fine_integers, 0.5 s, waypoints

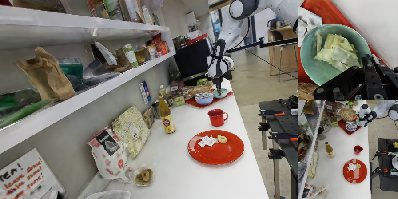R 409 -486 55, 1 -19 -98, -2 98 -19, 5. Camera 346 746 537, 48 -83 -29, -87 -40 -31
40865,-48566,5542,-330,31186,-3047,463

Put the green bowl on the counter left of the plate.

40821,-47503,17679,-313,31246,-3039,8
